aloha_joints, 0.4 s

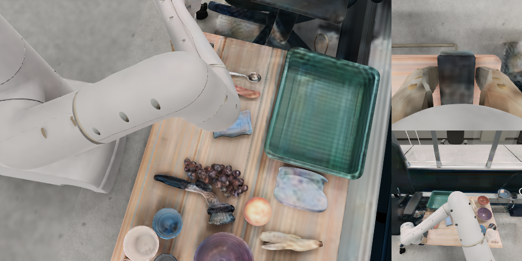R joints 22 62 79 99 -62 80 -58, 324 293 28, 0 1 -100, 9 100 1, 79. Camera 467 -296 1126, -5 28 -96, 99 17 0
[0.378, 1.074, 1.382, 1.724, -1.079, 1.390, -1.012, 0.49]

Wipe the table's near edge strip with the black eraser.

[0.372, 1.055, 1.392, 1.721, -1.058, 1.400, -1.020, 0.68]
